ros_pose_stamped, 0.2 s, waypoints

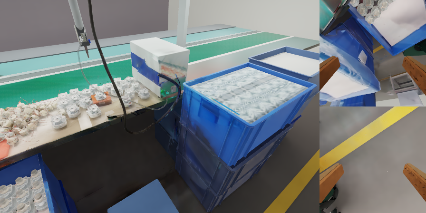R 358 -433 -393, 25 -3 -97, 0 -100 4, 72. L 486 774 208, -30 1 -96, -7 -100 1, 72. Base. Head 0 37. Camera 339 1 523, 80 0 -60, 0 -100 0
right_pose: {position: {x: 0.3581, y: -0.4326, z: -0.3929}, orientation: {x: 0.992, y: 0.005, z: 0.123, w: 0.017}}
right_gripper: {position: 0.0719}
left_pose: {position: {x: 0.4859, y: 0.7744, z: 0.2076}, orientation: {x: 0.988, y: -0.036, z: -0.150, w: 0.000}}
left_gripper: {position: 0.0719}
base: {forward: 0.0000, left: 0.0000, turn_left: 0.000}
head: {pan: 0.000, tilt: 0.645}

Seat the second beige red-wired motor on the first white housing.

right_pose: {position: {x: 0.3577, y: -0.4321, z: -0.3930}, orientation: {x: 0.992, y: 0.005, z: 0.123, w: 0.017}}
left_pose: {position: {x: 0.4864, y: 0.7741, z: 0.2077}, orientation: {x: 0.988, y: -0.037, z: -0.149, w: -0.001}}
base: {forward: 0.0094, left: 0.0042, turn_left: -0.018}
head: {pan: 0.000, tilt: 0.644}
